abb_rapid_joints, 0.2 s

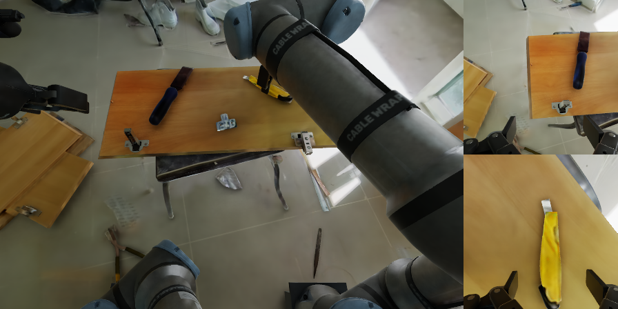R joints -65 -104 -84 -82 90 -29, 594 -124 515, -1 -1 -100, 80 -60 0, 87. L joints -45 -54 -111 -87 70 42, 376 306 675, 46 -3 -89, -1 -100 3, 87. Camera 104 2 1027, 45 -1 -89, 0 -100 1
T_ROB_R: MoveAbsJ [-65.0,-104.5,-84.4,-81.5,89.9,-28.8], vmax, fine, tool0;
T_ROB_R: g_MoveTo 87.3;
T_ROB_L: MoveAbsJ [-44.6,-54.1,-110.6,-86.7,69.8,41.9], vmax, fine, tool0;
T_ROB_L: g_MoveTo 87.3;

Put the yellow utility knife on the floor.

T_ROB_R: MoveAbsJ [-64.8,-105.1,-86.7,-78.5,89.9,-28.9], vmax, fine, tool0;
